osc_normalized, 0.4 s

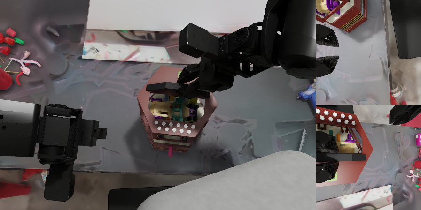R 406 -13 277, 8 50 -86, 99 -17 0, 18. L 310 214 224, 20 -5 -98, 17 99 -1, 18. Camera 151 56 914, 31 -2 -95, -5 -100 0

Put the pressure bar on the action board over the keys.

[0.005, 0.002, -0.036, 0.000, 0.000, 0.000, 1.00, 0.000, 0.000, 0.000, 0.000, 0.000, 0.000, 0.62]
